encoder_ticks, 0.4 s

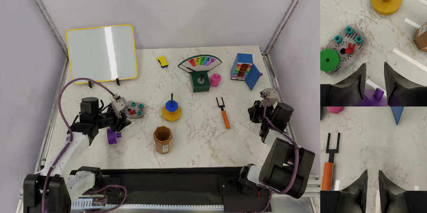R joints -28 74 22 21 -29 -15, 322 -382 75, 89 10 -44, 10 -99 -3, 17. L joints -6 59 30 -13 41 32, 256 179 119, 49 -71 -50, -83 -56 -1, 29. Camera -165 11 963, 50 3 -87, 0 -100 -3
1732,2892,2299,2290,1718,1882,17,1982,2718,2392,1901,2512,2413,29

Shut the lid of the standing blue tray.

1685,3058,2414,2370,1695,1861,9,1982,2718,2392,1901,2512,2413,30
